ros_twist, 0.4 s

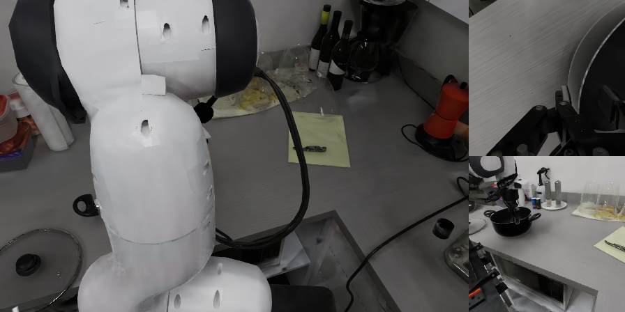R 408 89 111, -1 6 -100, 13 99 6, 35. Camera -176 -84 874, 69 2 -73, 3 -100 0

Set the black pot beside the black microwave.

twist: {linear: {x: 0.001, y: 0.000, z: -0.024}, angular: {x: 0.00, y: 0.00, z: 0.00}}
gripper: {position: 0.036}
